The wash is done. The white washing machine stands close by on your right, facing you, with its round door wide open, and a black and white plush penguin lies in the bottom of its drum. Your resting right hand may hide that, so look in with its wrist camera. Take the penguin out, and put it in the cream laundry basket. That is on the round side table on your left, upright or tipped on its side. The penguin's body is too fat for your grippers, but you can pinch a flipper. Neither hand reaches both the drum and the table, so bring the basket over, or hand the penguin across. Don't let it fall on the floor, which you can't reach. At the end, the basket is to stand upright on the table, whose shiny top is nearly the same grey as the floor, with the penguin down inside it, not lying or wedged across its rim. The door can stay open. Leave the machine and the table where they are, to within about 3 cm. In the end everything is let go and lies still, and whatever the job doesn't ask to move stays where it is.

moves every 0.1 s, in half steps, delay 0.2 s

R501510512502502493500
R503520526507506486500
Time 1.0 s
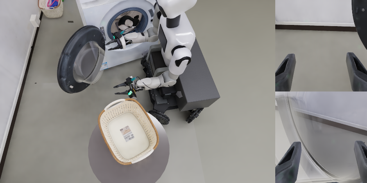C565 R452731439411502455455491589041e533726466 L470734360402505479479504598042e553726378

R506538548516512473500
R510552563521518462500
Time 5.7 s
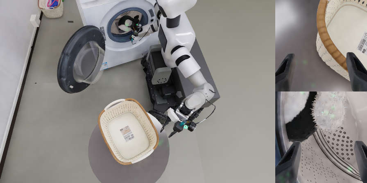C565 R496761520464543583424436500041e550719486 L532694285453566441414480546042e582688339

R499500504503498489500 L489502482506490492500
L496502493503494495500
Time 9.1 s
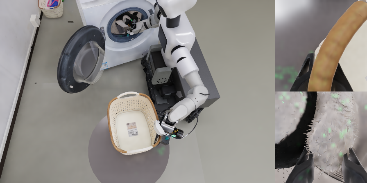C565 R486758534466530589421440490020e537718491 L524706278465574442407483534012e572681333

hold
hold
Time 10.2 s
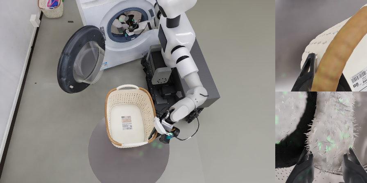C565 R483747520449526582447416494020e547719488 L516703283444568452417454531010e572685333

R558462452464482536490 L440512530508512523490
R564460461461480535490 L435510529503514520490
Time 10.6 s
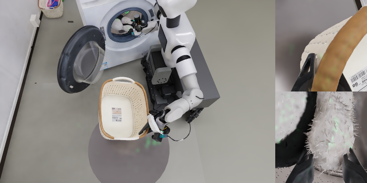C565 R492738508431527567474404513020e564713486 L504705289430560461429438533010e568689333

R568482458458474515490 L429496529498522507490e455496495
R561494447457472509490 L431492528495522503490e451498496
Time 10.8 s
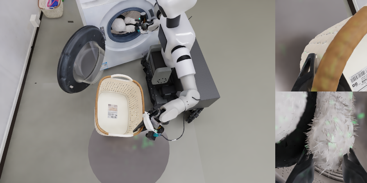C565 R499734505422529556483405526020e573705486 L497707292425557466434435537010e564690333

R548516438455472495490 L438486524492522502490
R538534432457472484490 L442488525495522503490
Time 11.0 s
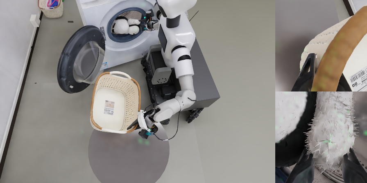C565 R505733500415532542485409539020e579697485 L490707295422556471437435543010e560690333

R515544430455474478490 L450486523494522501490
R499550432456476474490 L456486522491522498490
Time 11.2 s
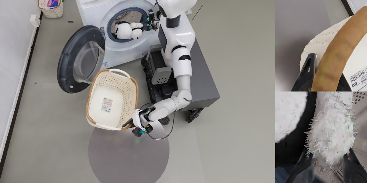C565 R510735493413540527477417551020e581691486 L484706298420555476441436550010e555690333

R475550428460478473490e471544516 L463484518488522495490
R461554428461480471490e460564512 L469482516488524493490
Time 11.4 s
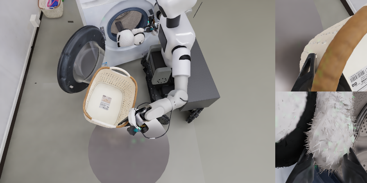C565 R511740486415552512465429561020e580691488 L479705300419555481445438556010e550690333

R444548426465482470490 L479478514487524491490
R437544423469482469490 L485478514487524489490
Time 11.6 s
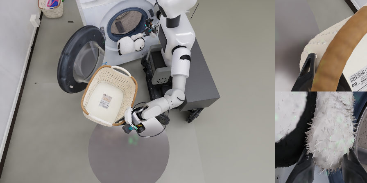C565 R509746478421562497453443567020e576696490 L476704301419557485448443563010e547689333

R435528418469480469490 L491478513484526487490
R438516413469480469490 L495478512482526488490
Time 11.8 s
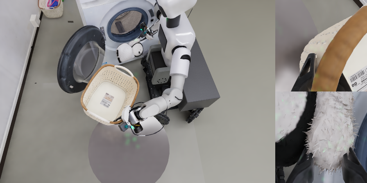C565 R503752470431570484442459570020e570704491 L474702303421560489451448570010e544687334

R449492408466476474490 L501478510482524486490
R461472405463474476490 L504480509482524486490
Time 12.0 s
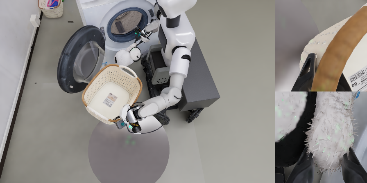C565 R497755462442576471433475570020e562712490 L474700304423564493456455578010e542685334

R471446410464474487490 L506482507482524486490
R474424414464476495490 L507484504482520486490
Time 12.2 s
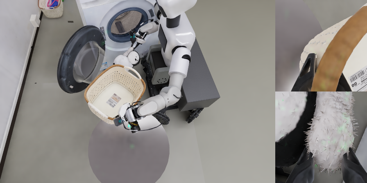C565 R492754452453577457425491565020e554717488 L474699305426568495461463584010e541683334

R470406425464480503490 L508484506484518487490
R467396436463484509490 L510486506484518487490
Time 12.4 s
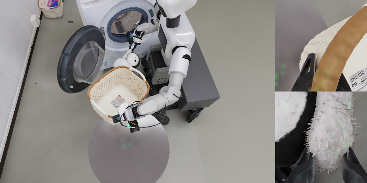C565 R490750445460574447420500561020e549719487 L475697305429571496465469589010e540682334

R466390449464490513490 L511486503485516489490
R466386455467492515490 L509488504485516489490
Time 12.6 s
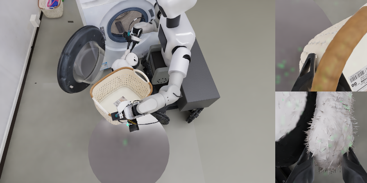C565 R487738436465564432415509552020e542722484 L476696306434575497471478593010e539680334

R463382462470494518490 L508490506485514489490
R463380468470496520490 L504492509485512489490
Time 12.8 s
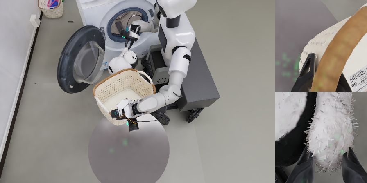C565 R483727431465553423413512548020e536722482 L477695306437577496476485596010e539679334

R463380470472498520490 L499496513485510489490
R465378470474498519490 L492498517487508491490
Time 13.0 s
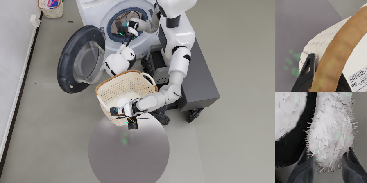C565 R479715427463543417412512545019e529722480 L478694307440580495480491598010e539678334

R474382461476496519490 L479504530490504492490
R480388454479494516490 L467510541492500492490
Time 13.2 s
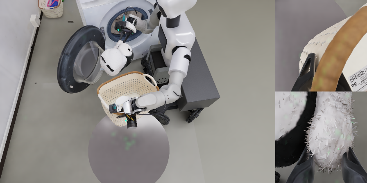C565 R476703424461532414411510544019e521721477 L478694308443582492483497598010e539678334

R491410451488492511490e430458468 L464514544495498495490
R498428451494490510490e442456476 L466510544498498499490
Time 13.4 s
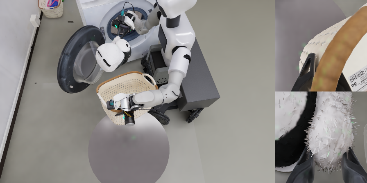C565 R473691420460523411410508542019e513718473 L475695312445583490483501599010e538679335

R501456465498492509490 L477510533e489494505
R502474477500494506490 L485508522501500498490e493492504
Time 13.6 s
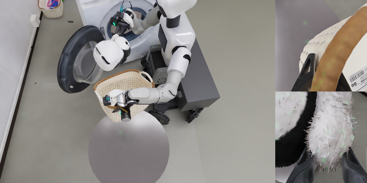C565 R472682415462518409408506540019e506714469 L472696316446583488482503598010e535679336

R501490489 L493500506
R501496496 L497498503
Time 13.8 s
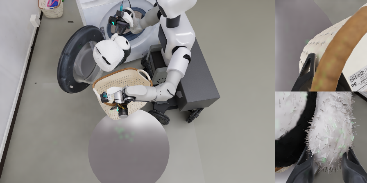C565 R472679412464517408407504538019e503712468 L470697319447584488482503598010e534679336

hold
hold
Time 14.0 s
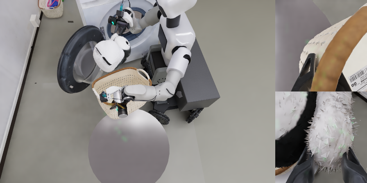C565 R472677411464517408407503537019e502711467 L469697319447584488481503598010e534679336

hold
R503502487504498501490 L494502510502498501490
R504506476512494505490 L488506518507496502490
R506514457526488512490 L478512535516492504490
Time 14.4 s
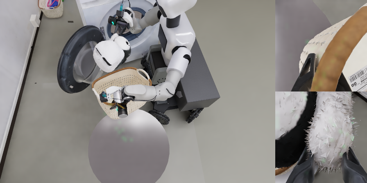C565 R472678410464517408407503537019e502711467 L469697320447584488481502598010e534679337

R505522441536486518490 L472516544522488505490
R500532442540486521490e469458485 L474516544526490506490
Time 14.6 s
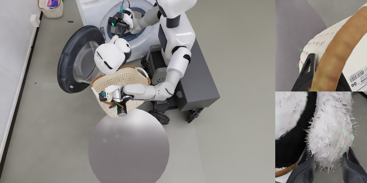C565 R472679407466522409406498534019e501709465 L467698322447584489478499598010e533679337

R495540450545488522490e470458489 L477512539529490507490
R488540462540492521490 L483508529527490508490
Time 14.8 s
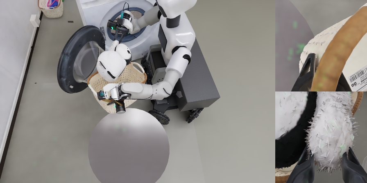C565 R473682401469533411405487528019e498706463 L465699327445583494474490596010e531680338

R490536470536494518490 L488506524522492507490
R492526477529496515490 L490506519519494503490
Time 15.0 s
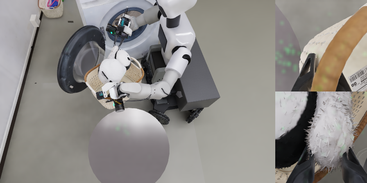C565 R472686396469545416405476522019e495702462 L462700330443582500471480594010e530682339

R495518479522496513490 L492508518516496504490
R497510486515498509490e489474497 L495506514511498503490
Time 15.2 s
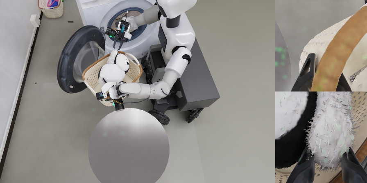C565 R471690393468553421407468517019e494699459 L461701332441581505469472591010e529683340

R500504492509498504490e488476503 L497506511506500500490
L498502507
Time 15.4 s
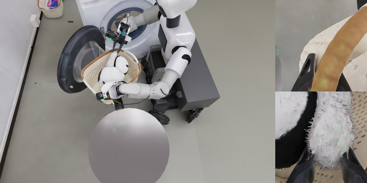C565 R470691391467557425408463513019e493697458 L461701334440580508469468589010e529683340

hold
hold
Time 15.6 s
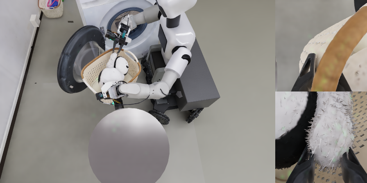C565 R470692391466558426408462512019e492695458 L460702335440580509469467589010e529684340

hold
R499508494
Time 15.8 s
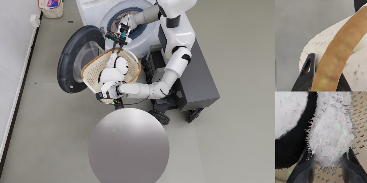C565 R470692391466559426408462512019e492695458 L460702335440580509469466589010e529684340

R496516493
R499514494500500500523
R500506498500500500523
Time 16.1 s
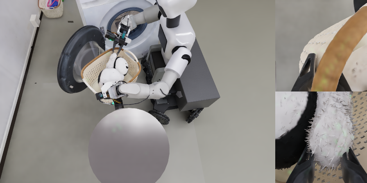C565 R470692390466558426408462512019e492695458 L460702335440579509469466589010e529684340

R502502500500500500518
hold
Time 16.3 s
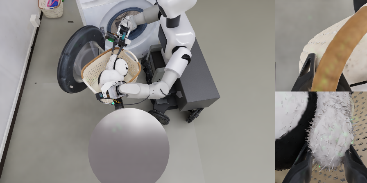C565 R469693390466558426409461512031e492696458 L460702335440580509469466589010e529684340

hold
hold
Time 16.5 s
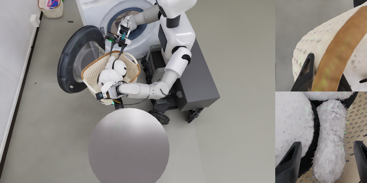C565 R469693390466558426409461512040e492696458 L460702335440580509469466589011e529684340

hold
R509478510 L505500486504492501490
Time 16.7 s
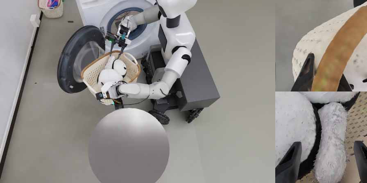C565 R469693390466558426409461512040e492696458 L460702335440580509469466589011e529684340

R517452518 L509502471508484500490
R522420529 L523504436510466499490
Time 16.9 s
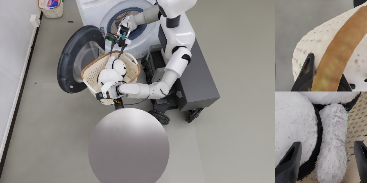C565 R470693390466558426408462512040e492695458 L460702335440579510468465588011e529684340

R530402536e479430522 L532502415510454499490
R523422527e482432525 L543500402506448500490
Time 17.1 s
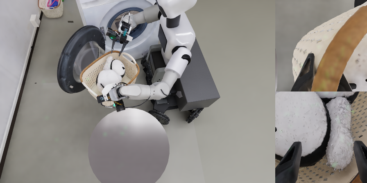C565 R472687392467559426408462512040e491693459 L462702331439579507461462584011e530684339

R513450519 L549498401504446501490
R504478509 L557500401502446500490
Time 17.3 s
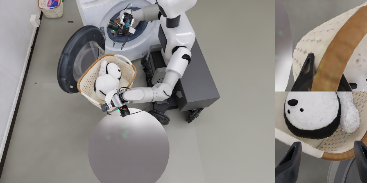C565 R475678396467558426408463512040e489687461 L465702321439579499447460574011e532684338

R501490504 L562500404500448500490
Re497476519 L571500405500452502490
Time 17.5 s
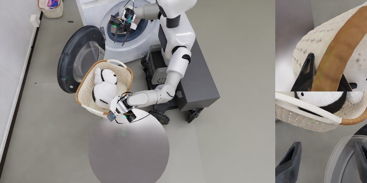C565 R476674397466558426408462512040e489683462 L470702311440579488433458562011e535683336

Re498470523 L577498408500454502490
R496498501 L584500410499458502490
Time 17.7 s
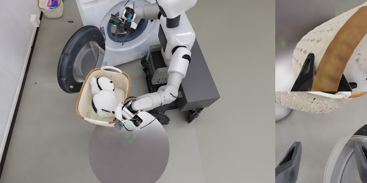C565 R477674397466558426408462512040e488682463 L477702301443579478423458548011e539683335

L587502412500462506490
L591516419500468502490
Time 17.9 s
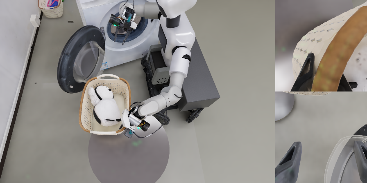C565 R477674397466558426408461512040e488679464 L485702292446578469417457535011e542682333

Re499472521 L593526429500472500490
Re500468523 L581526446499478496490
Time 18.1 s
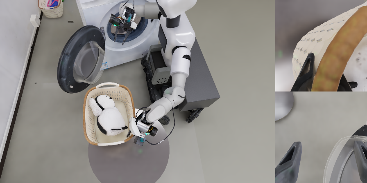C565 R476674397466558426409461512040e488679465 L494703283449577462414455524011e546682332

R497498503 L570522459500484494490
L547512473501492496490
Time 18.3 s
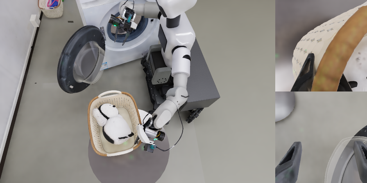C565 R477674397466558426408462511040e488677466 L503706276453578458412456516011e548682332

L533504483499494496490
L513498493
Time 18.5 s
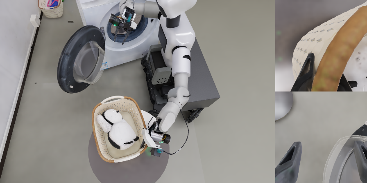C565 R476673397466558426409461512040e488676466 L509708273457579456410457512011e549681331

Re501484510 L505500497
Re500486508
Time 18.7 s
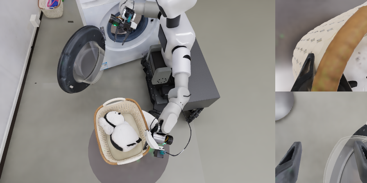C565 R476674397466558426408461512040e488676467 L512708272458579455410458510011e549681331

hold
hold
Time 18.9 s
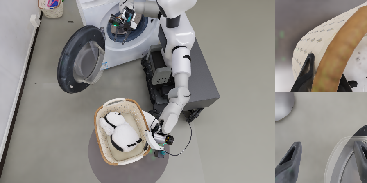C565 R476673397466558426408462512040e488675467 L512708271459579455410458510011e550681331

hold
L502506500500500502490
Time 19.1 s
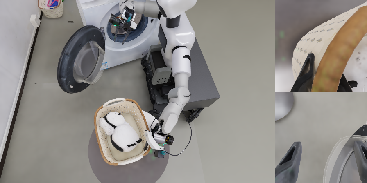C565 R476673397466558426409461512040e488674468 L512708271459579455410458510011e550681331

L502514500503502503490
L500516500
L498514500
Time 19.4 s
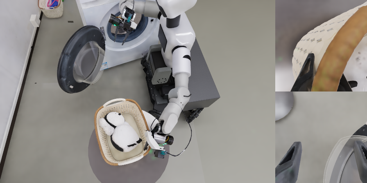C565 R476673397466558426408461512040e488674468 L512709271458579455410458510011e550681331

L500510500
L500508500
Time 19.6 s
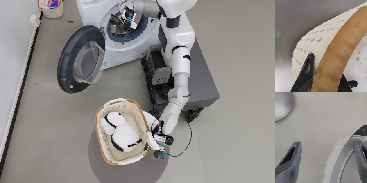C565 R476673397466558426408461512040e488674468 L512711271457579456410457510011e549682332

hold
hold
